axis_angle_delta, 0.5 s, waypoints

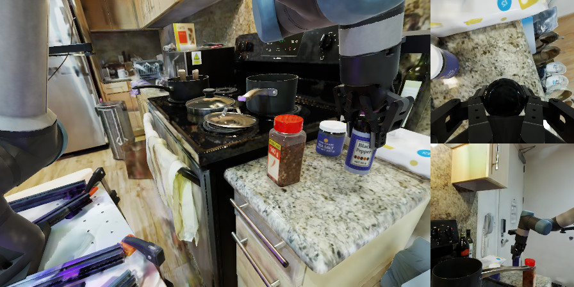R 675 -198 49, 24 -7 -97, -29 -96 0, 43. Camera 275 -385 213, 38 82 -43, 89 -44 -6

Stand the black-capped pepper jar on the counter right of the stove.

position: -0.1 -0.3 -1.0; rotation: 0.20 0.78 -0.59 0.4; gripper: 0.3
